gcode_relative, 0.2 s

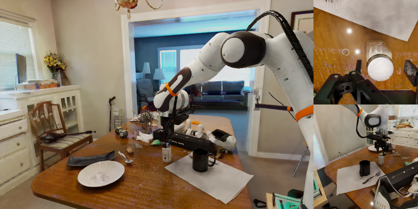R 592 -281 106, -2 1 -100, 2 100 1, 69. Camera 210 561 519, 46 -87 -19, -88 -47 -1

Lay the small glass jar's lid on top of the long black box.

G91 G1 X0.1 Y0.2 Z-7.8 A-0.1 B-0.1 C-0.1 S68.1
